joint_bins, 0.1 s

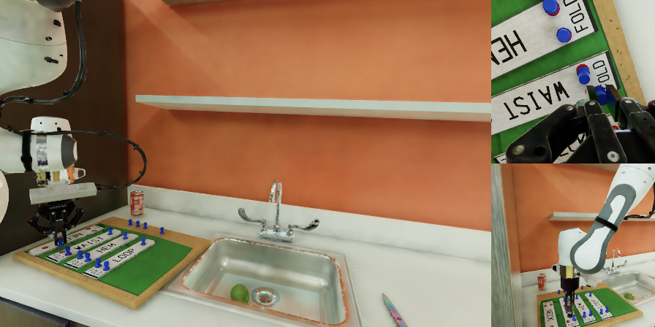R joints 11 16 26 -138 -15 152 -16, 389 315 180, 1 1 -100, -89 45 -1, 12. Camera -78 -368 532, 95 28 -16, 29 -96 5

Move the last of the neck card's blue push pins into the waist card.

129 128 127 128 128 128 128 1
